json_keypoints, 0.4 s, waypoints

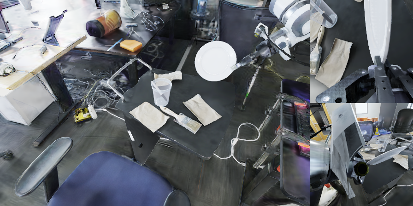R 416 -193 138, 70 32 -64, -5 -87 -49, 4. Camera 428 600 591, 33 -64 -69, -89 -45 -2
{"arm": {"points": [332.4, -231.2, 215.4, 416.7, -182.4, 144.2, 415.4, -203.5, 132.4]}}

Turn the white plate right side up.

{"arm": {"points": [328.0, -225.2, 221.7, 417.5, -174.9, 158.8, 406.4, -179.2, 142.8]}}
